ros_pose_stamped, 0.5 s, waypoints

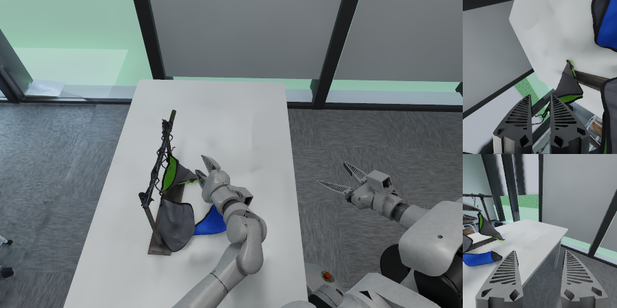R 337 -264 217, 93 -1 -37, -1 -100 0, 119. L 599 98 262, 92 -14 -35, -20 61 -77, 48. Camera 53 363 1107, 50 -35 -79, -57 -82 0
right_pose: {position: {x: 0.3367, y: -0.2639, z: 0.2169}, orientation: {x: 0.829, y: -0.001, z: 0.560, w: 0.004}}
right_gripper: {position: 0.1190}
left_pose: {position: {x: 0.5988, y: 0.0985, z: 0.2622}, orientation: {x: -0.325, y: 0.755, z: -0.303, w: 0.482}}
left_gripper: {position: 0.0481}

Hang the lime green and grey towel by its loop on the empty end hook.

left_pose: {position: {x: 0.5898, y: 0.0918, z: 0.2613}, orientation: {x: -0.332, y: 0.755, z: -0.307, w: 0.474}}
left_gripper: {position: 0.0504}
